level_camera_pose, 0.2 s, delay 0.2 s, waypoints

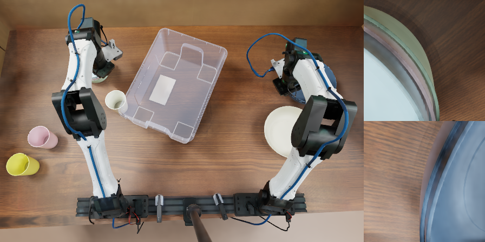R 404 836 389, 33 94 6, 88 -33 33, 22. L -316 832 461, -15 98 9, 78 17 -60, 21. Camera 898, 0 95 30, 100 0 0
R601709347533594506588467533022 L421708365485598509578517440021

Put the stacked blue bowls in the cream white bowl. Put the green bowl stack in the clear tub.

R599705348532594510588467534056 L422708366484598510579519441046
